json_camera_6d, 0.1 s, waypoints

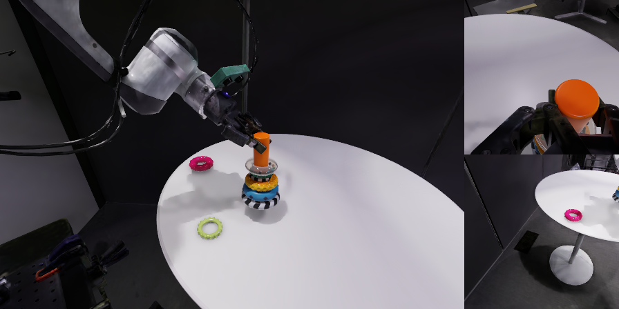R 77 -25 496, 76 64 -5, -42 43 -80, 40. Camera 428, -2 -88 -48
{"arm": {"position": [0.077, -0.025, 0.496], "rotation": [0.491, -0.633, -0.598, -0.420, 0.429, -0.800], "gripper": 0.040}}

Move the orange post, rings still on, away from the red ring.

{"arm": {"position": [0.083, 0.007, 0.492], "rotation": [0.499, -0.609, -0.616, -0.444, 0.431, -0.786], "gripper": 0.000}}
